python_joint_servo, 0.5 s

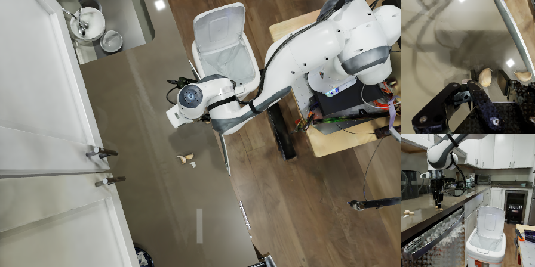R joints 5 21 -3 -107 2 128 -56, 632 21 17, 0 -1 -100, -85 53 0, 37. Camera 668 222 1149, -4 -11 -99, -95 30 0
arm.servo_j([0.081, 0.373, -0.051, -1.864, 0.031, 2.237, -0.986])
arm.gripper.move(0.037)

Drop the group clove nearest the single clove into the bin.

arm.servo_j([0.077, 0.373, -0.048, -1.869, 0.040, 2.252, -0.993])
arm.gripper.move(0.000)
